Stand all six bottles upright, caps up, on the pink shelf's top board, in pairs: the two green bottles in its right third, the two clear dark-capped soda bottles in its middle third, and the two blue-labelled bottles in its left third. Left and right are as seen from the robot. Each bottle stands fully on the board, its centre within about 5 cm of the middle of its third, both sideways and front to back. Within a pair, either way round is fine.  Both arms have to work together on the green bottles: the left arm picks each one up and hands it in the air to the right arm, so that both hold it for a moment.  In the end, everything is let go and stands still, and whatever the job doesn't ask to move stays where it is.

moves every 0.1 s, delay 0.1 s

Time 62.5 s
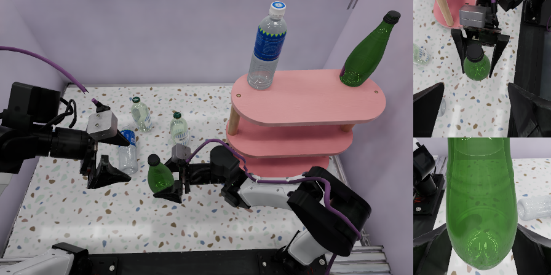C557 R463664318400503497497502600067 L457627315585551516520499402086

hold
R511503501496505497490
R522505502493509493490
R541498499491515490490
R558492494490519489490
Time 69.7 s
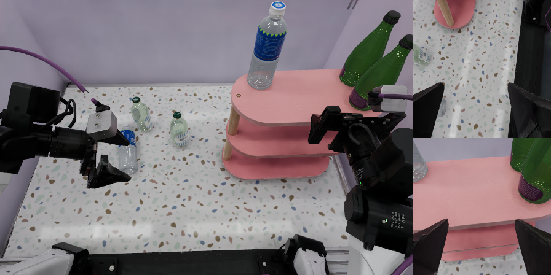C557 R569610335506511599600500494087 L457627316585551517520499402086

R488494488503514499500
R488497488503514501500
R485502488502514502500
R484507488502514504500
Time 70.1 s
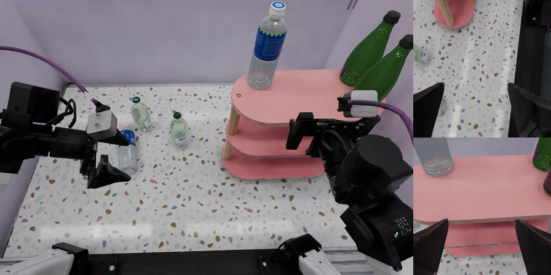C557 R555609331503510599600499498087 L457627316585551517520499402086

R470514488501509505500
R458519488501506506500
R439524491501499507500
R425529494501494508500
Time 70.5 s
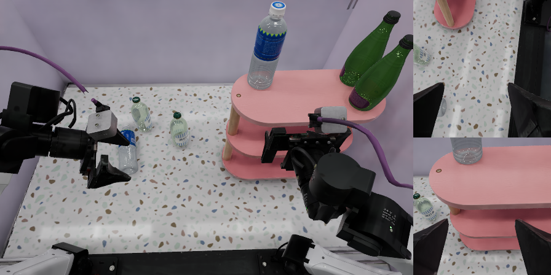C557 R541614326495511599600502504087 L457627316585551517520499402086

R421533502502492509500
R421532507503490510500
R426532515504489510500
R428531520505486511500
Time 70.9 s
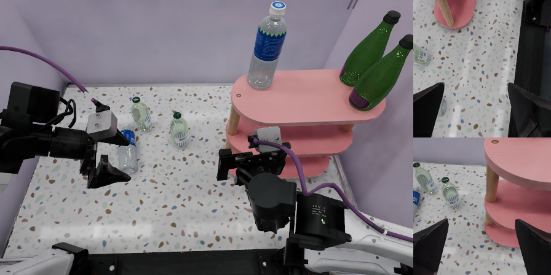C557 R517628325484512598599502516087 L457627316585551517520499402086

R432533527506485509500
R438532532506485509500
R445533540507485508500
R449534544507484507500
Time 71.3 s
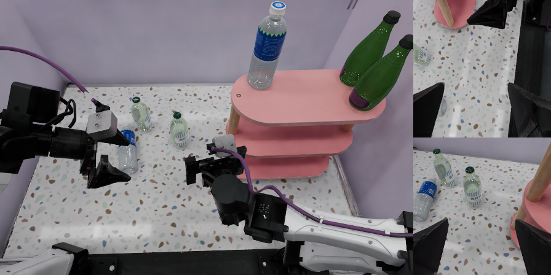C557 R498645332473512595596503527087 L457627316585551517520499402086

R459537548506486505500
R464538550506487504500
R473535547504491502500
R479533543503493501500
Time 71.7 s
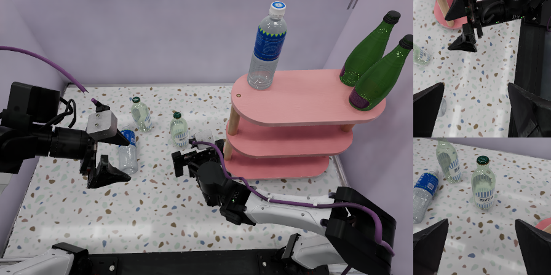C557 R488665347465515592594501535087 L457627316585551517520499402086

R485522534503496501500
R487510530503498502500
R488498526504499503500
R490492524505500503500
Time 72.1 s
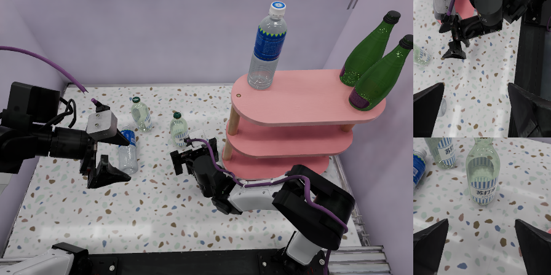C557 R485680355463521591592498538087 L457627316585551517520499402086

R493489519505501503500
R494488514505501503500
R495485511505500503500
R495483510505500503500
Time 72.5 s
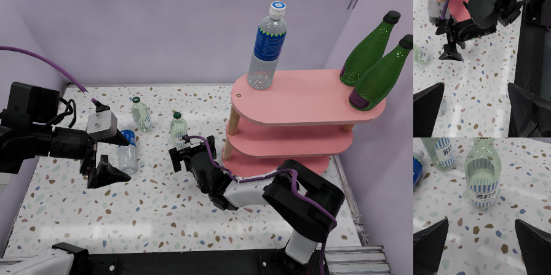C557 R484682358463521591593498538087 L457627316585551517520499402086

R495483510505500503500
R495484510505500503500
R496486509504500503500
R498492505503500502500
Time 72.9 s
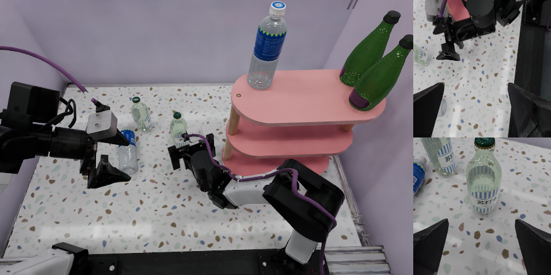C557 R483678360463517591593499538087 L457627316585551517520499402086

R500498502
hold
R500502499
R500502499
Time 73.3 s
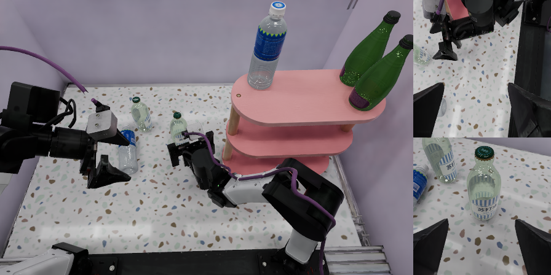C557 R483677361463515592593499538087 L457627316585551517520499402086

R500502499
R500502499
R500502499
R500502499
hold
R501502499
R495505508500499501500
R489509517502497502500
R485522534501497501500
R483529547
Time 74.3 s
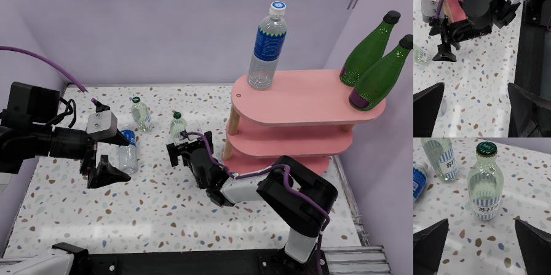C557 R481682364462517591592499539087 L457627316585551517520499402086

R484526549501499500500
R485520546501500500500
R486508536
R487501530
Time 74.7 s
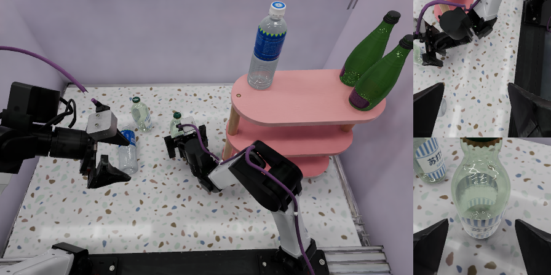C557 R477692378463518591593498538087 L457627316585551517520499402086

R492500522501500501500
R495501517
R498502510
R499502505
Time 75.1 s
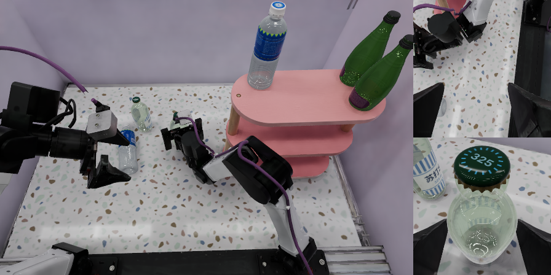C557 R474692385463515592593500537087 L457627316585551517520499402086

R501503502
R501503501
R501503501
R501502501
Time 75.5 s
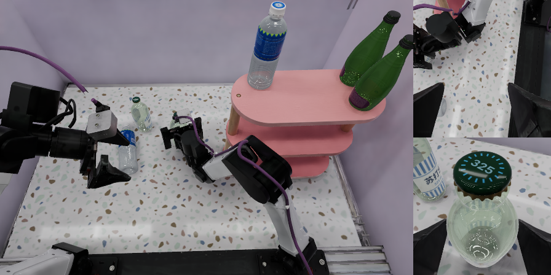C557 R474692386463516592593500538087 L457627316585551517520499402086

hold
hold
hold
hold
